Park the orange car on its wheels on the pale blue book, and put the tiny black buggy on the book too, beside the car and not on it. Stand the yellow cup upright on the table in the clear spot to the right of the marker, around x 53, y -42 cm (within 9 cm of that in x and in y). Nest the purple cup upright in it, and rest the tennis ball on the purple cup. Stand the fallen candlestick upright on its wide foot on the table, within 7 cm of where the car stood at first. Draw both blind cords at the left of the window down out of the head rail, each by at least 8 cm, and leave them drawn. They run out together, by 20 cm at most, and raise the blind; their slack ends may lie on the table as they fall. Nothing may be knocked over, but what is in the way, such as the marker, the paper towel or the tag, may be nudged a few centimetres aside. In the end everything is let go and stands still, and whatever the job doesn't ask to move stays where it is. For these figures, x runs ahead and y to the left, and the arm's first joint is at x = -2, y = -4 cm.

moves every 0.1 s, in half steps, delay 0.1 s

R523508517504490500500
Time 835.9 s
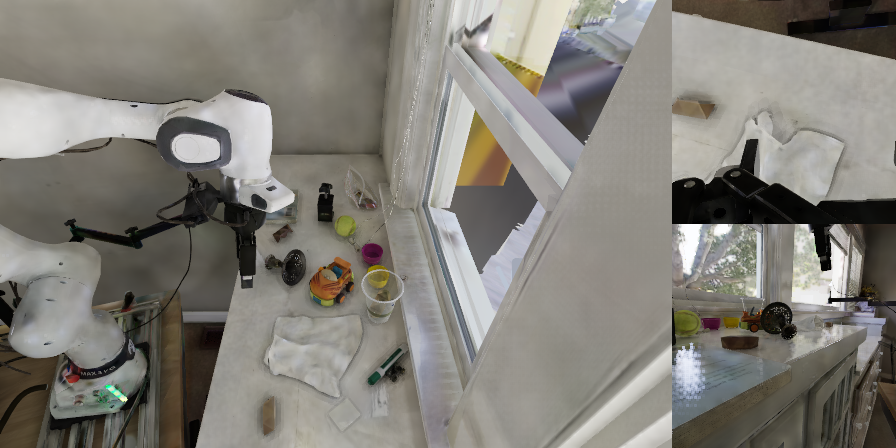C541 R453643371489596473473523594088e344569362

R546516534510480501500
R569524552514472499500
R581528562516468501500
R589526565518466501500
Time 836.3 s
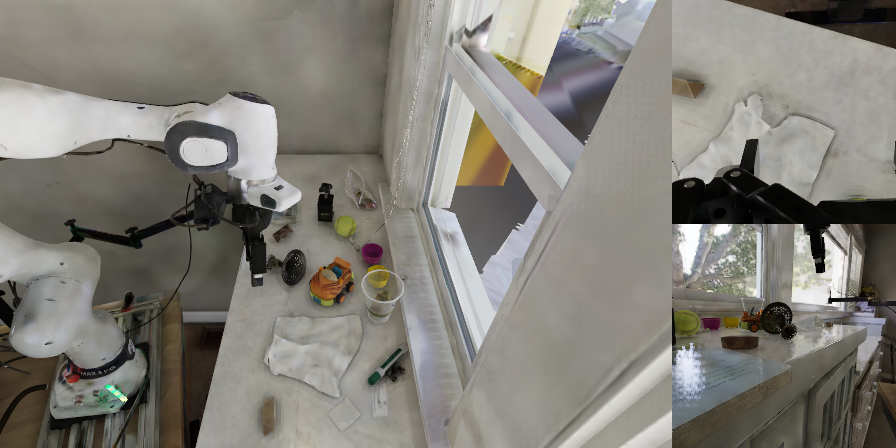C541 R458645375492597476466520592088e347568362

R591524565518464501500
R593524565518464501500
R593522565518464501500
R593522565518464501500
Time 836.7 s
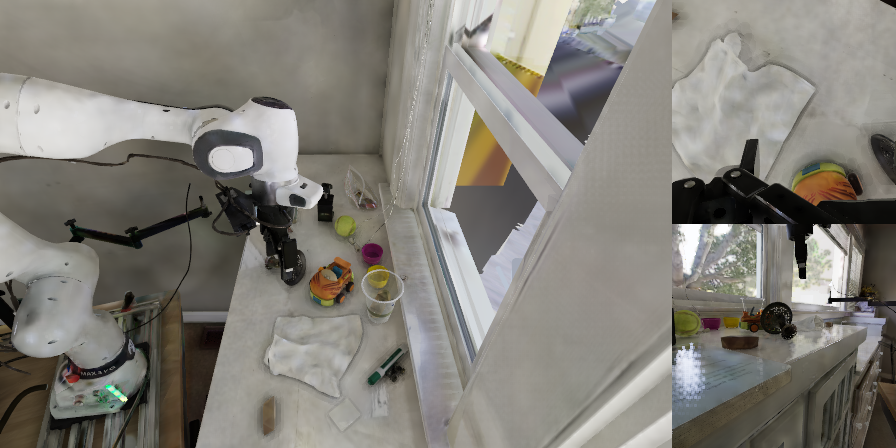C541 R469650384496598482450514586088e357567364

R593522565518464501500
R593522565518464501500
R589520563518466501500
R572514548514474501500
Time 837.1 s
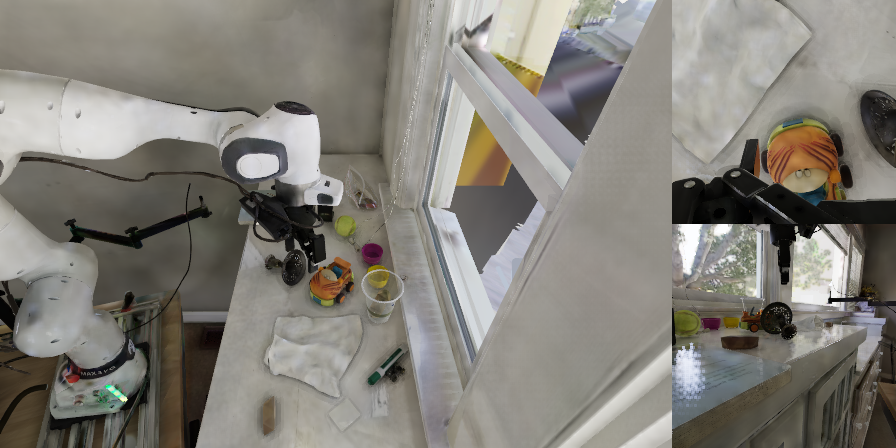C541 R480654392498599489436507577088e367567366

R564512541512478501500
R556508537510480499500
R552506535510482499500
R546504532510484499500
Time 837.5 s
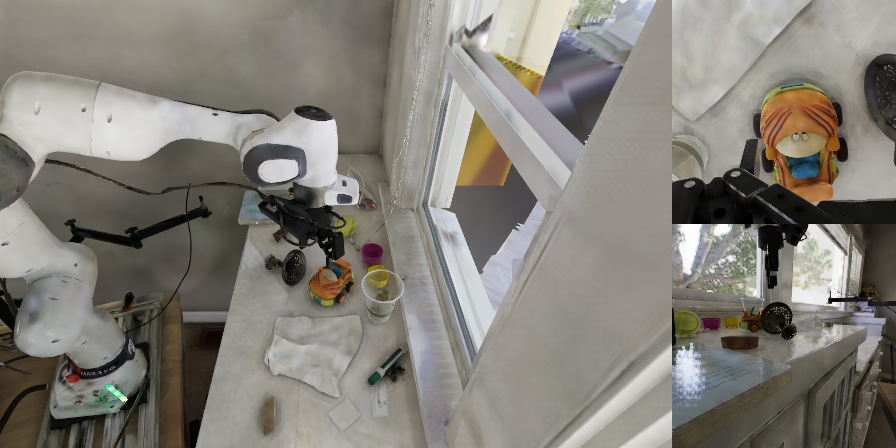C541 R488657398499600494428503570088e375568369

R541502528508486498500
R537502524508488498500
R533500522506490498500
R531500522506490498500
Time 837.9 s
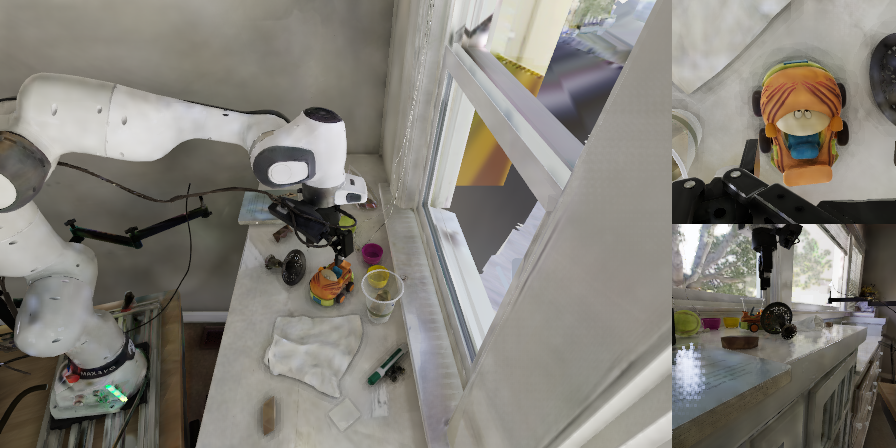C541 R492658401499600497425502566088e379569370

R531500520506490498500
R531502520506490498500
R525500515506492500500
R521498513504494500500
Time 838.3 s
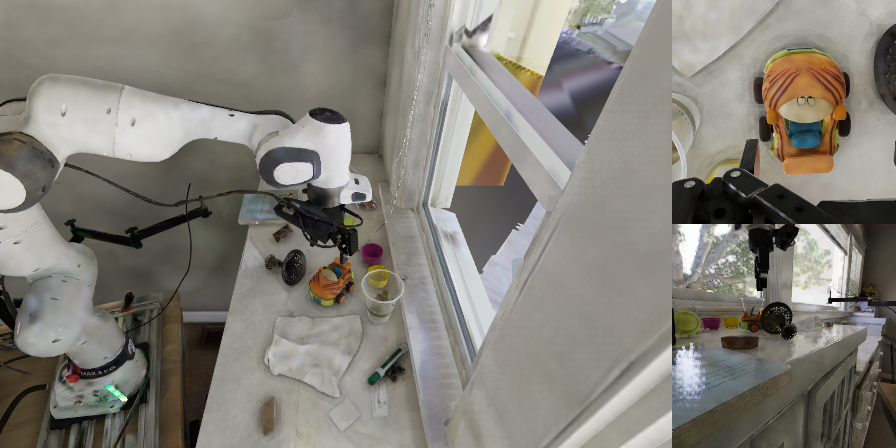C541 R494659402499600498422501563088e381570371

R517496511
R514496509
R512494509
R510494506
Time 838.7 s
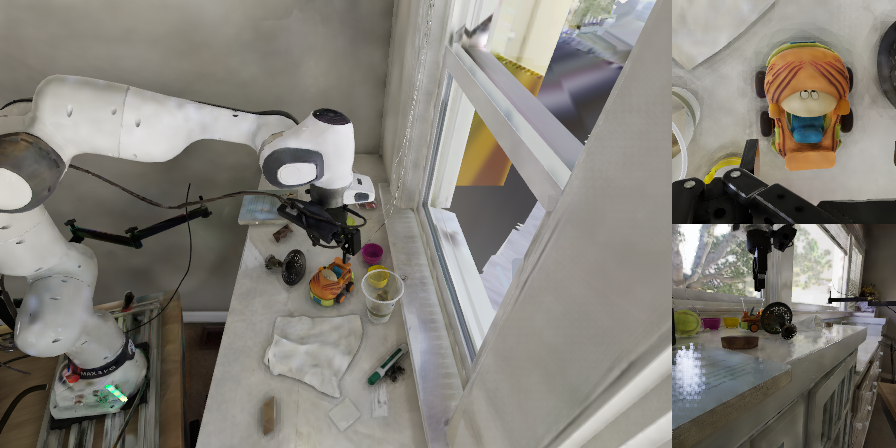C541 R495659403499600499421500562088e382570371

R508496506
R506498504
hold
hold
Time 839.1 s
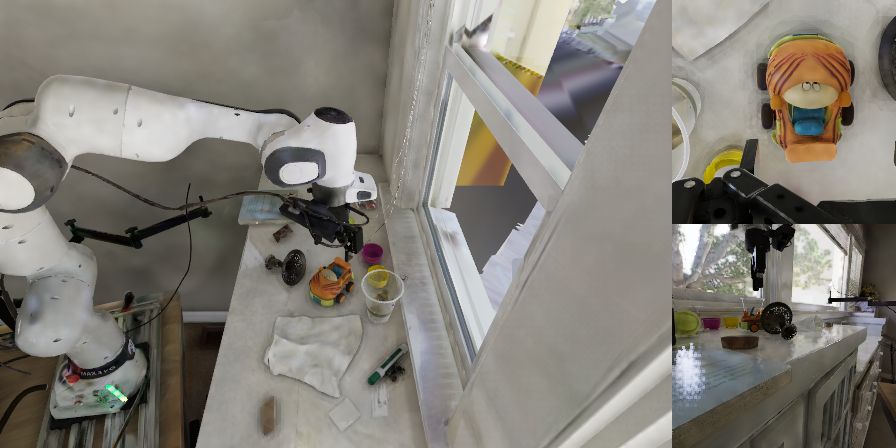C541 R497659404500600500421500561088e383570371

hold
R496500498
R496498498
R496498498
R496498498
R496498498
R496498498
R504526506
R513554515
R521578521
